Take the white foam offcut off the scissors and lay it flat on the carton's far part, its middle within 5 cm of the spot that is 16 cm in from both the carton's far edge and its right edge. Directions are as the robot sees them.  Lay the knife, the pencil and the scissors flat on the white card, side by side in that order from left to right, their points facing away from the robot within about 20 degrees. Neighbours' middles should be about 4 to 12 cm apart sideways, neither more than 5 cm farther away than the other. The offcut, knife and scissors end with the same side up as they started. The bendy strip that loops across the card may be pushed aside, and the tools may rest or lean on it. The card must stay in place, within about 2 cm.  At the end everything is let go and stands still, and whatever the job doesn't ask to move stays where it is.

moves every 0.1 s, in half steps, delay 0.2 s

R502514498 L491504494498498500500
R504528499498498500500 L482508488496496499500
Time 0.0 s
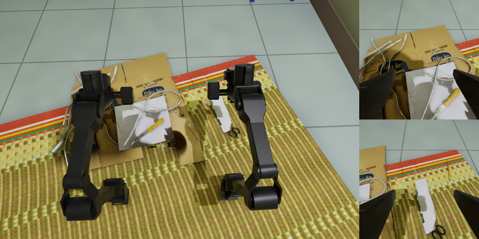C562 R552666374498566575600501502085 L437667369499566575600499502086

R511558498496494499500 L460516474492490498500
R515578497496492499500 L444522462488486500500
R520610494494490499500 L424530450484480499500
R522624492494488499500 L412536442482478498500
R524634493494486499500 L410536441482478496500
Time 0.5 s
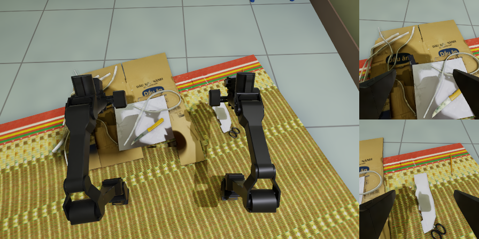C562 R554680373495568573600501506085 L428670363494571570599498511086

R524632494496486497500 L417532445484480497500
R521628496498488500500 L431526456488482498500
R519620496498490500500 L444522464488486498500
R513600496498492500500 L464514476492492498500
R509582498 L476510485496494499500
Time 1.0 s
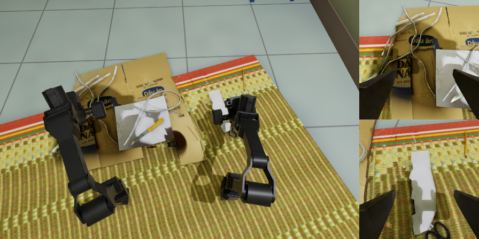C562 R560712371488571569599501516085 L408678350484580558596498529086

R504554501 L491504494
R502534500 L496502497
R502514502
R500504502
hold
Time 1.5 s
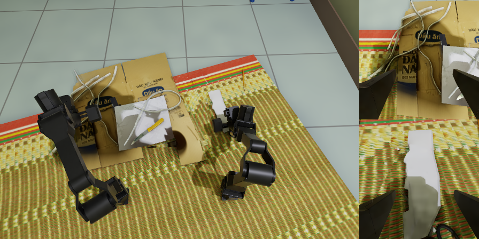C562 R562728370486571569598501519085 L404680347483582555595499532086

hold
R500504500
R502506500
R500508498
R501508496
R498508498
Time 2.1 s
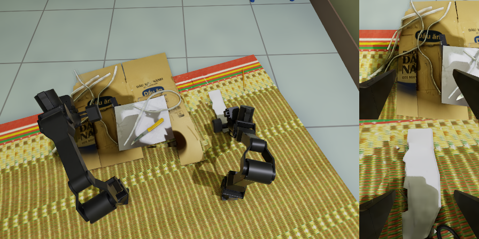C562 R562729370486571569598501519085 L404680347483582555595499532086

R498508500
R500508500
R500506500
R500508500
R498508500
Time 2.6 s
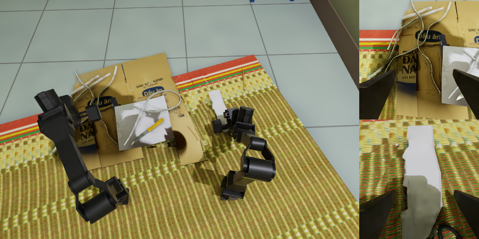C562 R562731370486571569598501519085 L404680347483582555595499532086

R500510500
R500508500
R500508500
R498508500
R500508500
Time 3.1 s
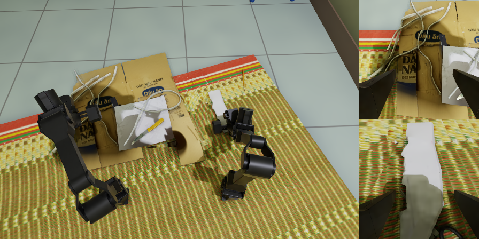C562 R562732370486571569598501519085 L404680347483582555595499532086

R500508500
R500506500
R498508500
R498510500
R500508500
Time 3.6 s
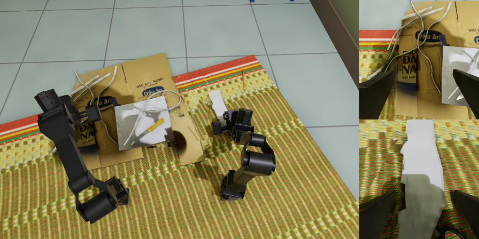C562 R562734370486571569598501519085 L404680347483582555595499532086

R500508500
R498512498
R500500500
R500500500
hold
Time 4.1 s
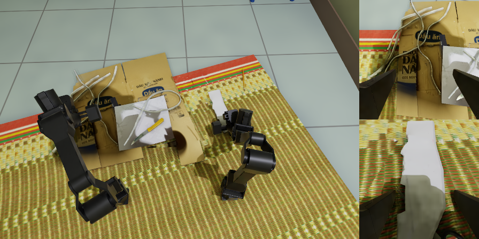C562 R562735371485570570598501519085 L404680347483582555595499532086

R500502498
R498500498
hold
R500500498500500500460
R500498500502500500460
R500500498500500500472
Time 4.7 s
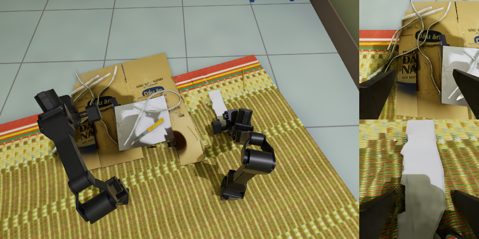C562 R562734371486571569598501519079 L404680347483582555595499532086

R500500498500502500491
R500498500500500500493
R498498500500500500493
R501488496500500500493
R500480492
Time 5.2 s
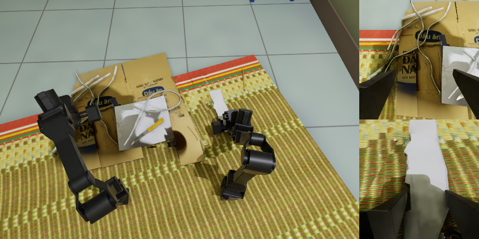C562 R562734371486571569598501519051 L404680347483582555595499532086

R499466494
R498452500
R502454502
R500462500
R500478500
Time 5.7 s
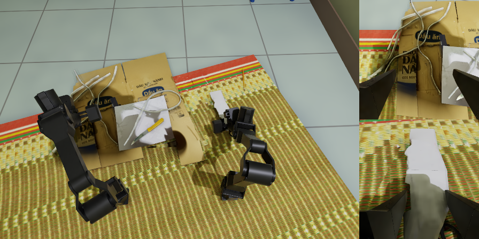C562 R562728369486571569598501519051 L404680347483582555595499532086

R500490502
R502496502
hold
R500484500500502498490
R500468502501502494490
R495438503502504488490
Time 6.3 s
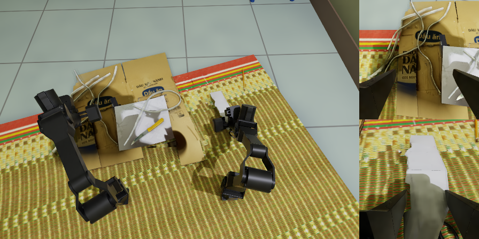C562 R562724369486571569598501519051 L404680347483582555595499532086

R493414503503506484490
R453418523505504493490
R416432544
R388456559505496507490
R384476562504494509490
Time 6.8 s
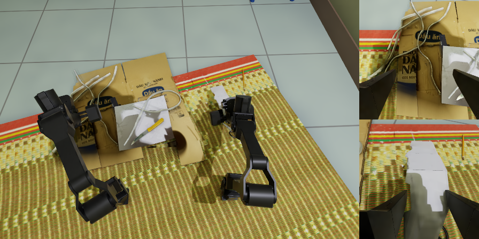C562 R555708373493570571598493516051 L404680347483582555595499532086

R381494564504494511490
R381496566504494511490
R383496566504494509490
R381496566505494507490
R379496566505494507490
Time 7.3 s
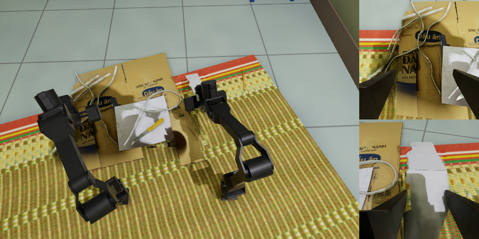C562 R526704388485568572598499522051 L404680347483582555595499532086

R379496564505496507490
R379496564505496505490
R379496566507496504490
R381496566507496504490
R381496566505498503490
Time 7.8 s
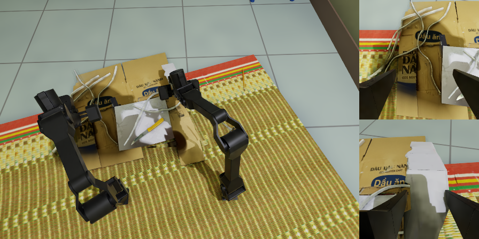C562 R496705405478564574597503526051 L404680347483582555595499532086

R388506561505498503490
R395516558
R411534549504498499490
R426544546
R449560533
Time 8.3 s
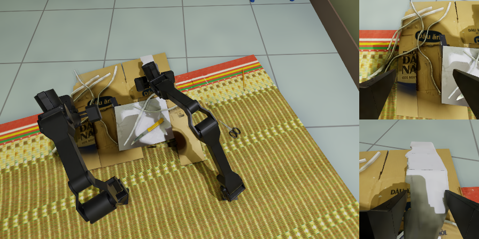C562 R468709420476560576596502529051 L404680348483582555595499532086

R467566524
R483564515498502500490
R492558509496502497504
R495544505498500498490
R497538505498500500493
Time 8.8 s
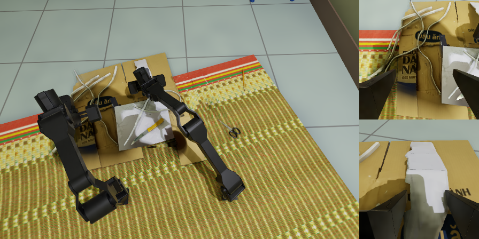C562 R458724427477561576596501528051 L404680348483582555595499532086

R497528504498500500493
R500518502498500500493
R500508502
hold
hold
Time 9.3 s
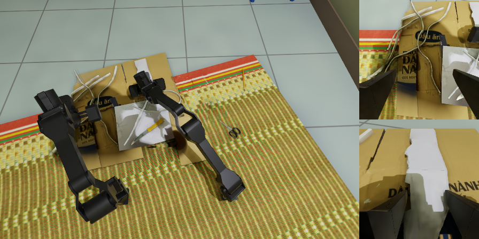C562 R458732427478562575596501528051 L404680348483582555595499532086

hold
hold
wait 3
R500498500502500500528
R500498500500500500528
R500486498500500500518
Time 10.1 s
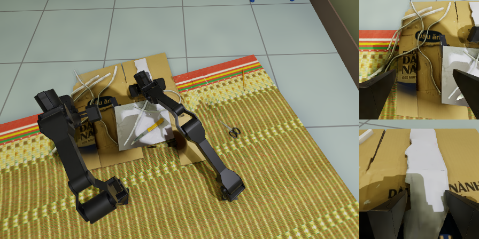C562 R458732427477562575596501528055 L404680348483582555595499532086

R501470496
R502452478496488489500
R504438458493478476500
R510454431486458458500
R513474413483444450500
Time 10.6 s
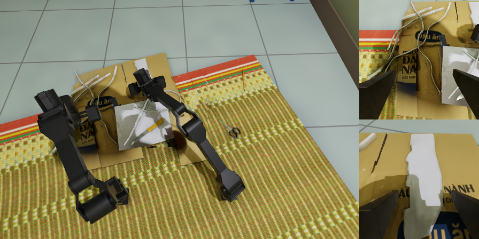C562 R458725425477565573595497532077 L404680348483582555595499532086

R513494403482434449500
R514502401481432453500
R513502403482428458465
R513502403483426462465
R515502405482424466479
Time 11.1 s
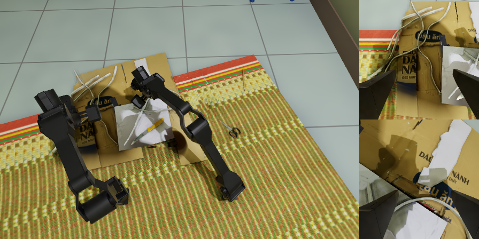C562 R462720404475584548560474576070 L404680347483582555595499532086

R515502403482422468500
R515502403481422474500
R515506405482420478500
R514512409481422484500
R513516413480426488500
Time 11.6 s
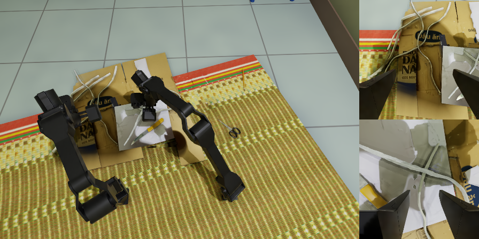C562 R465720380477596516492482598042 L404680347483582555595499532086

R511520427483438493500
R508526440487450495500
R505528466493470496500
R503528484496484499500
R501516496
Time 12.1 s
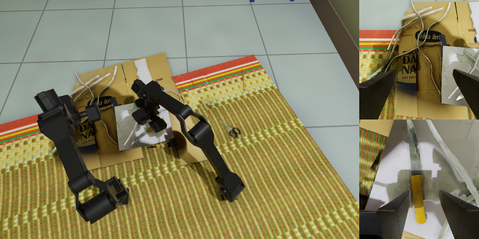C562 R467724362483598490441498581042 L404680348483582555595499532086

R500506498
hold
hold
R506508501502498500500
R512516502
R512524502500498498500
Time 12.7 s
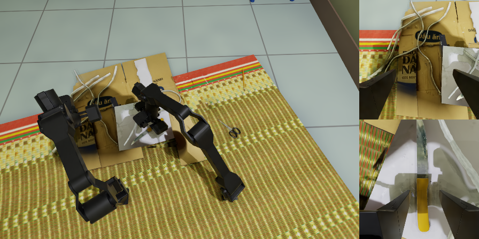C562 R468727360483598487438500578042 L404680348483582555595499532086

R507528504
R504520503
R502514502
R500506500
hold
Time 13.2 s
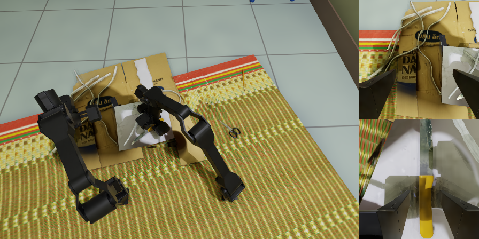C562 R470732361484598487437500578042 L404680348483582555595499532086

R500502500500498500470
R500502500500498500470
R500502500502500500484
R500500500500500500495
R502490500500500500495
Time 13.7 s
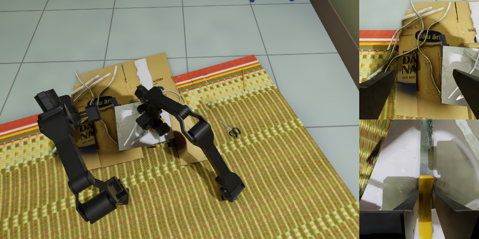C562 R470733361484598487436500577017 L404680348483582555595499532086

R500478500500500500495
R502464500500500500505
R500452500
R500456500
R500464498
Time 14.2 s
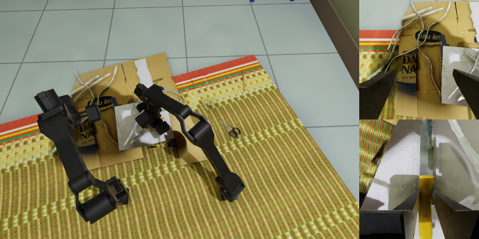C562 R470728361484598487436500577017 L404680348483582555595499532086

R500482500
R500494500
hold
hold
hold
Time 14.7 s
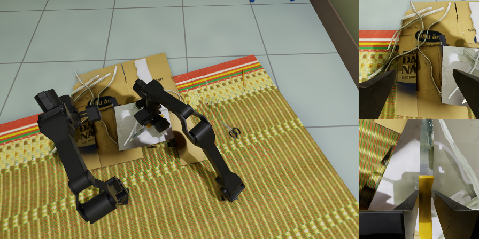C562 R470722361484598487437500577017 L404680348483582555595499532086

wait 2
R498492500500508498500
R498484500500514498500
R494482499499532496500
R494484499500548492500
R492490498498566489500
R489490496498576489500
R487492495500580492500
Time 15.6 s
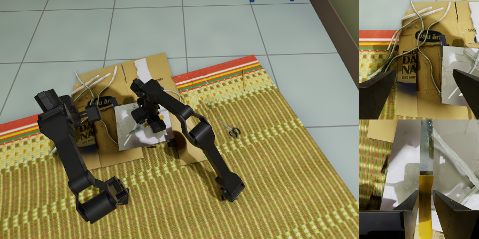C562 R469719360486599491458502591018 L404680348483582555595499532086

R488494498502582492500
R489500496501582494500
R488498498503582496500
R488500498505582497500
R487500495504582499500
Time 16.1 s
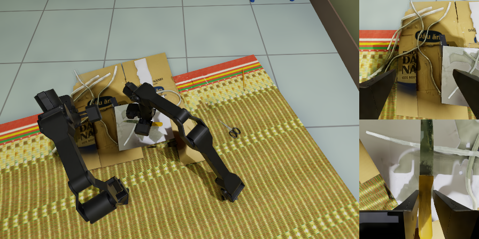C562 R466718359491600500527502596018 L404680348483582555595499532086

R486500497506582501500
R487504495505580503500
R489506496507576505500
R490508498507572505500
R490512498507564507500
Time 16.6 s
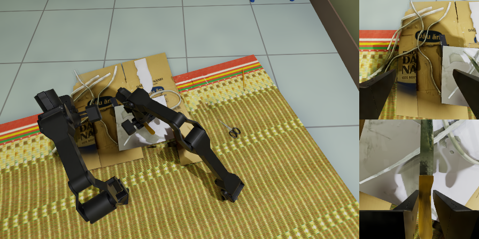C562 R463718358496599511583497556018 L404680348483582555595499532086

R490512498507560507500
R493520496505552505500
R492520498505546505500
R494534499505534505500
R494544499503526505500
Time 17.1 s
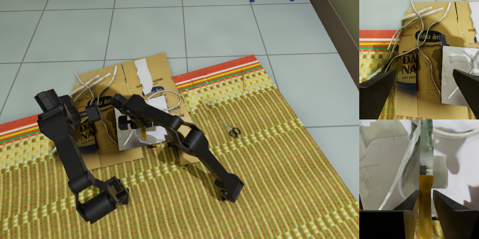C562 R460721357500598519600499507018 L404680348483582555595499532086

R498544500502514502500
R500536502
R500526500
R500520500
R500510500
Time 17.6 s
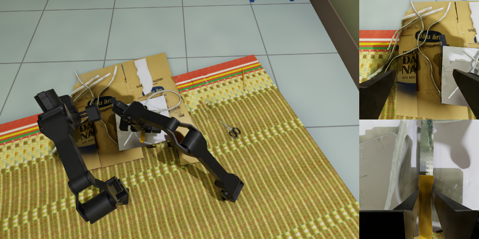C562 R460730357500598521600502491018 L404680348483582555595499532086

R500506500
hold
hold
hold
hold
